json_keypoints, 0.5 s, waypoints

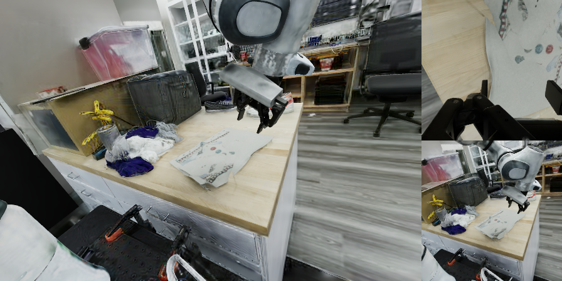R 501 -195 159, 13 40 -91, 29 86 42, 69. Camera 55 -361 381, 72 51 -47, 47 -86 -21
{"arm": {"points": [486.0, -243.8, 267.7, 488.4, -233.7, 140.1, 513.9, -157.1, 177.8]}}

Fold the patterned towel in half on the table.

{"done": true}
